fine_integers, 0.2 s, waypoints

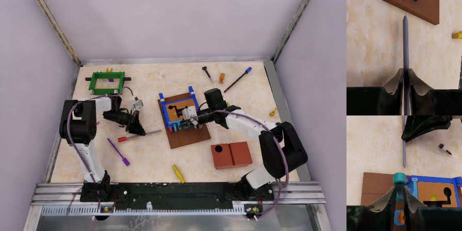R 260 -24 131, -9 93 -35, 92 21 32, 10. L 272 152 32, -12 -88 -45, -72 -24 65, 8. Camera -159 -17 945, 49 3 -87, 0 -100 -3
25990,-2404,13074,-11329,-17973,-11698,956,27236,15176,3156,18644,-8823,3783,783

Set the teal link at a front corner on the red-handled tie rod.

25196,-800,12074,-10256,-17494,-12081,0,26429,13579,3556,18076,-8292,3584,0
